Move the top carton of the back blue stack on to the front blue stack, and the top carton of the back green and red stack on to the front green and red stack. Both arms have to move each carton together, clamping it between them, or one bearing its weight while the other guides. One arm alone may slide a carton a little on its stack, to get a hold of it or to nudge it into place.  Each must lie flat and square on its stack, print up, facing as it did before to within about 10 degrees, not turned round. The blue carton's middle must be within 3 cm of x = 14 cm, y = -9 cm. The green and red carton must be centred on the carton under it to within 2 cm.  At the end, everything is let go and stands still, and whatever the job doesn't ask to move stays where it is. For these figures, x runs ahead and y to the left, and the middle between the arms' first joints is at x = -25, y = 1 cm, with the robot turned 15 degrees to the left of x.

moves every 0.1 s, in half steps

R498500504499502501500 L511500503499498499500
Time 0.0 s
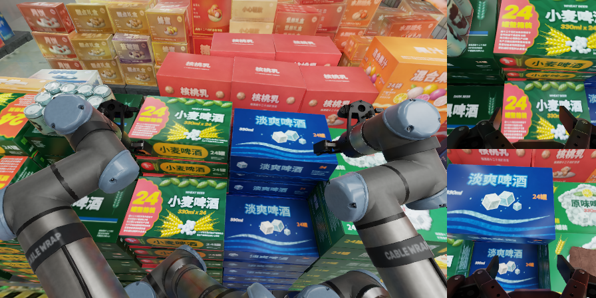C547 R592635367502587550600500497088 L436640366501589546600499499087

R497500508497506503500 L522500510497494497500
R497500511496508504500 L533500513496492496500
R496498514494510505500 L539500516494490497500
R495498515494512505500 L542498516494490497500
R496500517495512507500 L543498518494488497500
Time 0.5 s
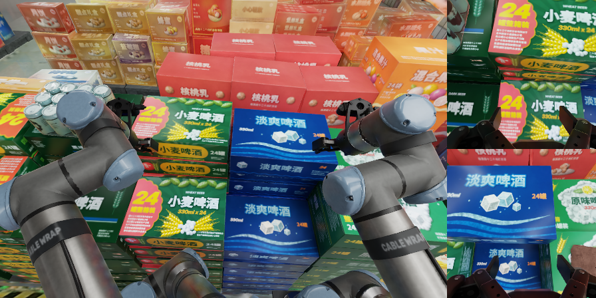C547 R591635369502588548600502493088 L441640368501590544600497503087

R496500517495512507500 L544498519495488494500
R496500517495512507500 L544498519495488494500
R496498514496510504500 L535498514496490496500
R496498514496510504500 L535498514496490496500
R496498514496510504500 L535498514494490497500
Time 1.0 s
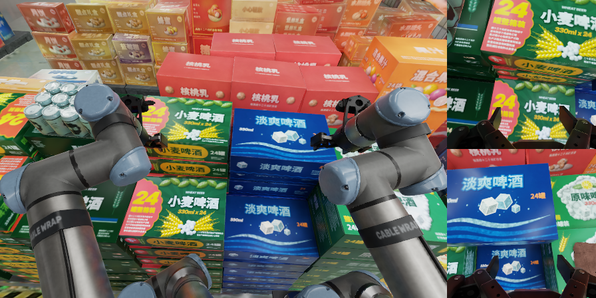C547 R590635371502589546599504488088 L447640370501591542599495509087

R495500515494510505500 L539498516494490497500
R495500515494512505500 L542498519494490497500
R496500517495512507500 L544498519494488497500
R495500518495512507500 L544498519496488496500
R495498518494512508500 L544498519495488494500
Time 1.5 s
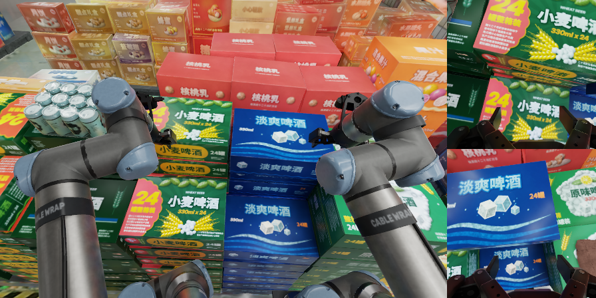C547 R590635373502590543598507482088 L453640373501592539599493515087

R495498515494512505500 L540498518495488494500
R495498515494512505500 L542498519495488494500
R496498517494512505500 L542498519493488495500
R496500517494512505500 L543498518493488495500
R495500518494514508500 L544498519493488495500
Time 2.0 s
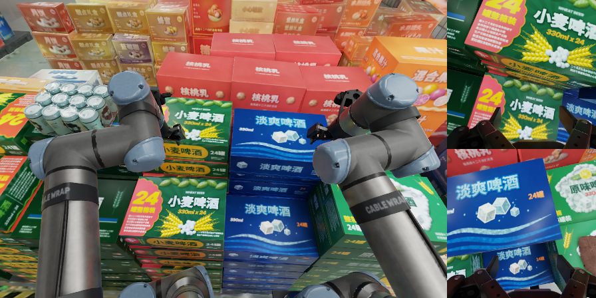C547 R589635376502592540596509475088 L459640376501593536597491521087

R495500518494514508500 L544498519493488495500
R495500518494514508500 L544498519495488494500
R495498518493514507500 L544498519495488494500
R498498515494510505500 L539498516496490496500
R496498517494512505500 L539498516496490496500
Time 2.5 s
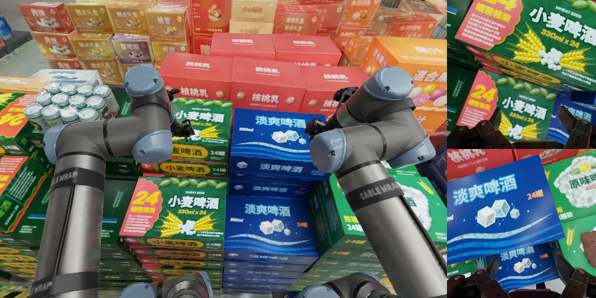C547 R588635378501593537594512468088 L466640378502594533595488527087

R496500517494512505500 L539498516494488497500
R496500517495512507500 L540500518493488495500
R495500518495514507500 L542500519493486495500
R495500518494514508500 L543500521492486494500
R496498520494514508500 L546498521493486493500
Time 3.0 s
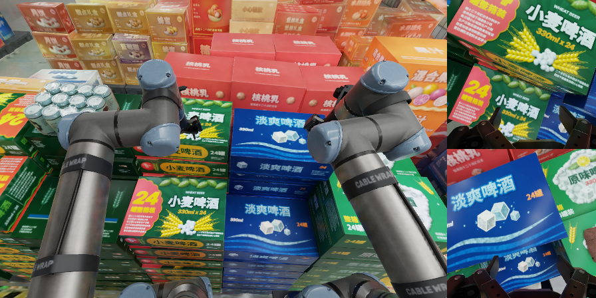C547 R588636381500594534591514462088 L472640381502595530593487534087

R496498520493514507500 L544498519495488494500
R496498520493514507500 L546498521495488494500
R496500520493514507500 L543498521493486495500
R496500520493514507500 L544500522492486494500
R496500520494514508500 L544500522492486494500
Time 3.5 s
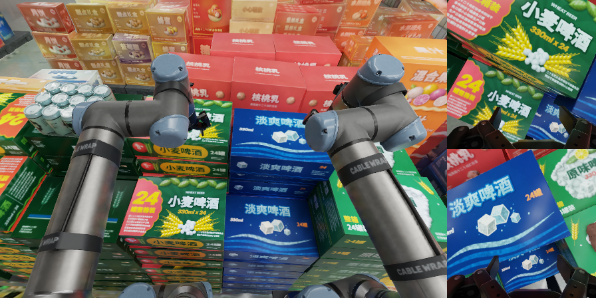C547 R587636384499595531588515455088 L479640384503596527590485541087

R496500520494514508500 L544500522492486494500
R495500521494514508500 L546500521492486494500
R495500518494514505500 L542498519495488494500
R496500520493514507500 L540498520495486494500
R496500520493514507500 L540498520495486494500
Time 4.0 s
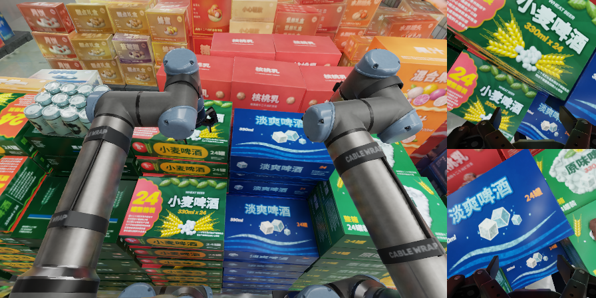C547 R586636387498596528584517448088 L485640387505597524586484548087

R496500520493514507500 L541500522495486494500
R496500520494514508500 L543500521492486494500
R495500521494516508500 L544500522492486494500
R495500521494516508500 L546500521492486494500
R496498517494514505500 L537500517495488494500
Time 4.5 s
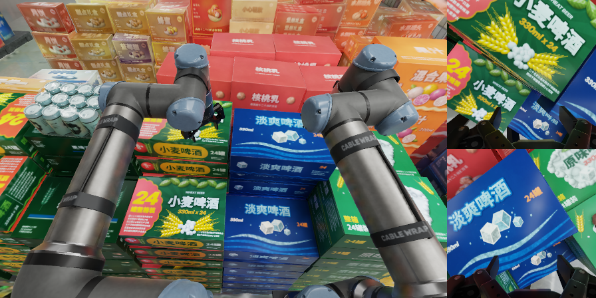C547 R586636389496597524579518441088 L492641390506598520582484555087

R498498518493514507500 L539498519495488494500
R498500518493514507500 L539498519493486493500
R498500521494514508500 L541498522493486493500
R496500522494514508500 L543500523493484493500
R496500522494516508500 L544500522492484494500
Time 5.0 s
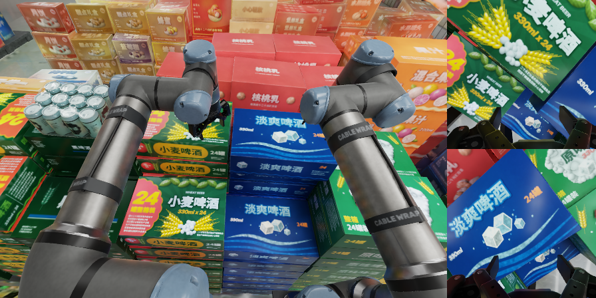C547 R585636392494597521574519435088 L497641393508598518577483561087

R496500522494516508500 L544500522492486494500
R496500522491516508500 L544500522490486492500
R496500522491516508500 L543500523492484491500
R496500522491516508500 L544500525492484491500
R496500522491518508500 L544500525492484491500
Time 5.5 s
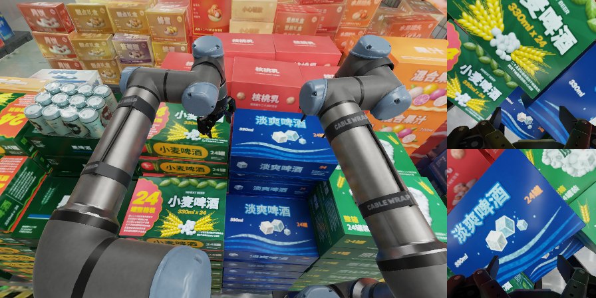C547 R584636396491598518567519428088 L504641396510598514572483568087

R495500524492518510500 L544500525492484491500
R496500522494516508500 L541500522492486494500
R496500522492516510500 L541500522492484494500
R496502522492516510500 L540500523492484494500
R497502524491516508500 L541500525490484492500
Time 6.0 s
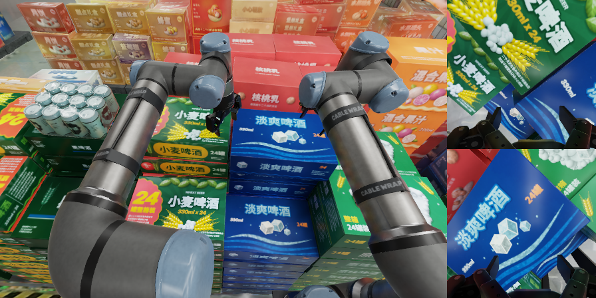C547 R584636399488598515560519422088 L510641400513599511565483574087

R496502525491518508500 L543500526492482491500
R496502525491518508500 L544500525492482491500
R498500521493516507500 L537500520493486493500
R498500521494516508500 L536500522493486493500
R498500521492516510500 L537500523493486493500
